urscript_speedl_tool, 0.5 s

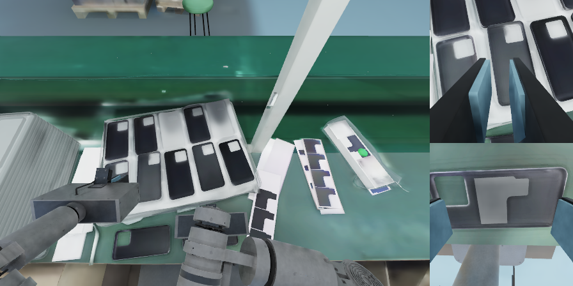R -6 546 27, -1 100 0, 100 1 4, 78. L -239 442 130, 0 81 59, 100 0 1, 13. Camera 625, 0 87 48, 100 -1 0

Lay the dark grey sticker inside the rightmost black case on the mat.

speedl(in_tool([0.004, -0.004, -0.022, 0.00, 0.00, 0.01]), a=5) # right
rq_move(15) # right
speedl(in_tool([0.000, 0.000, 0.000, 0.00, 0.00, 0.00]), a=5) # left
rq_move(218) # left
